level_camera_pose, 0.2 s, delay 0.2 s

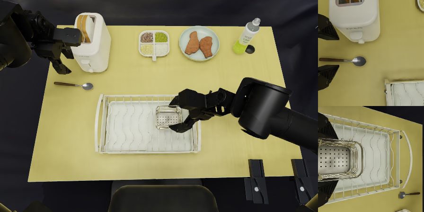R 52 712 196, -58 82 0, -1 0 100, 74. L -347 676 398, -3 99 12, -8 12 -99, 50. Camera 870, 1 95 32, 100 -1 0
R513678299442582500499500600074 L413669349497599512492512401050

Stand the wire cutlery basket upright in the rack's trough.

R513685299443582499499500600033 L408681348486599506489505401049
